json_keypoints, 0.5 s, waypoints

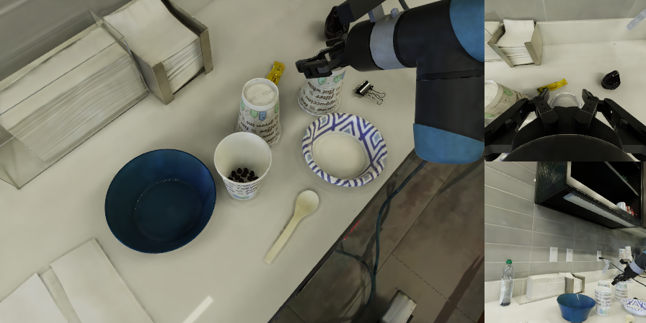R 647 -155 100, 71 0 -70, 0 -100 0, 72. Camera 391 230 548, 35 -28 -89, -64 -77 -2
{"arm": {"points": [562.0, -155.8, 183.9, 647.4, -109.5, 99.8, 647.5, -201.4, 99.6]}}

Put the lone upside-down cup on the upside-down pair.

{"arm": {"points": [561.4, -155.4, 177.7, 646.2, -108.8, 93.2, 646.4, -200.5, 92.6]}}
